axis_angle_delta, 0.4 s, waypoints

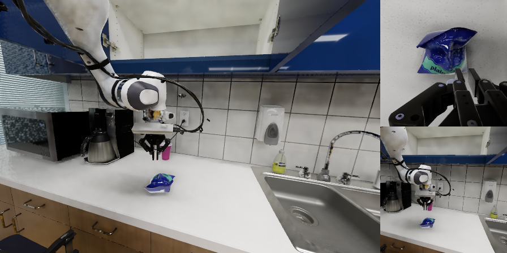R 470 -56 179, 13 5 -99, -40 92 0, 13. Camera 17 -328 409, 95 25 -16, 26 -96 6

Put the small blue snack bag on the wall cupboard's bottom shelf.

position: 2.6 -0.5 -4.6; rotation: -0.07 -0.74 0.66 0.5; gripper: 5.9
